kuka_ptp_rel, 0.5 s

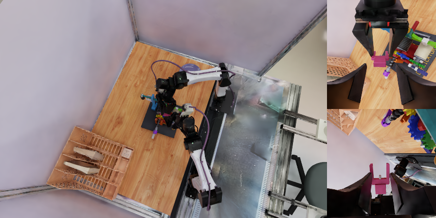R joints 27 101 97 -55 -33 84, 318 -9 241, 14 67 -73, -70 -46 -55, 39. L joints -56 74 66 -17 -16 31, 277 16 269, 72 -56 -42, -69 -46 -56, 57. Camera 214 303 1349, 10 -28 -95, -94 -34 0

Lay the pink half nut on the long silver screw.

R: PTP_REL {A1 0.01, A2 -0.07, A3 -0.18, A4 0.29, A5 -0.05, A6 0.14}
R: GRIP(0.0)
L: PTP_REL {A1 0.02, A2 -0.12, A3 -0.06, A4 -0.01, A5 0.02, A6 0.01}
L: GRIP(57.1)
